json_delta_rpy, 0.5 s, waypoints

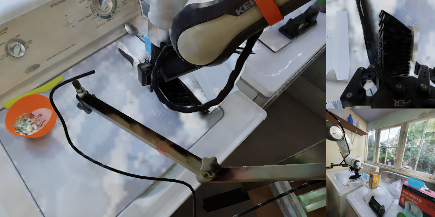R 470 -386 28, 9 7 -99, 97 21 10, 72. Camera 566 -62 533, -13 -44 -89, -96 28 0

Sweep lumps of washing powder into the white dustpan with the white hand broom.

{"arm": {"position": {"x": -19.2, "y": 7.8, "z": -0.6}, "rotation": {"roll": 0.0, "pitch": 0.0, "yaw": 3.2}, "grip": 0.38}}
